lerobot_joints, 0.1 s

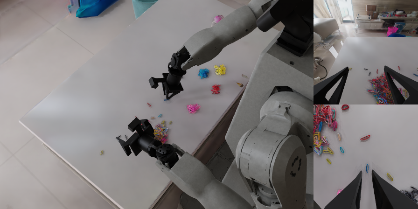R joints -61 -42 99 99 -76 -50 -7, 481 -48 35, 8 29 -95, 83 -54 -10, 23. L joints -31 4 2 -126 5 26 0, 446 237 158, 93 -2 -36, -2 -100 2, 89. Camera 21 564 1209, 34 -40 -85, -76 -65 0
{"right_j1.pos": -61.2, "right_j2.pos": -41.9, "right_j3.pos": 99.2, "right_j4.pos": 99.0, "right_j5.pos": -75.5, "right_j6.pos": -49.6, "right_j7.pos": -7.5, "right_grip.pos": 26, "left_j1.pos": -30.8, "left_j2.pos": 3.9, "left_j3.pos": 2.0, "left_j4.pos": -125.9, "left_j5.pos": 5.1, "left_j6.pos": 26.0, "left_j7.pos": 0.3, "left_grip.pos": 99}

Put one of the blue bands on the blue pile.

{"right_j1.pos": -61.1, "right_j2.pos": -41.9, "right_j3.pos": 99.3, "right_j4.pos": 99.0, "right_j5.pos": -75.4, "right_j6.pos": -49.2, "right_j7.pos": -7.4, "right_grip.pos": 27, "left_j1.pos": -30.7, "left_j2.pos": 3.8, "left_j3.pos": 1.8, "left_j4.pos": -126.0, "left_j5.pos": 5.0, "left_j6.pos": 26.2, "left_j7.pos": 0.1, "left_grip.pos": 99}
